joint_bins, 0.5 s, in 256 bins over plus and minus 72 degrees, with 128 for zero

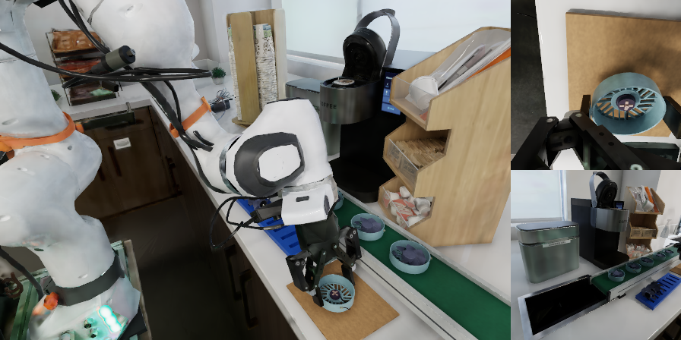R joints -32 1 -6 -149 -44 158 94, 369 -302 27, 0 -34 -94, 100 -2 0, 66. Camera 95 -566 488, 41 77 -48, 85 -52 -10

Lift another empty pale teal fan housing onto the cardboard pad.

128 128 128 128 130 128 126 78
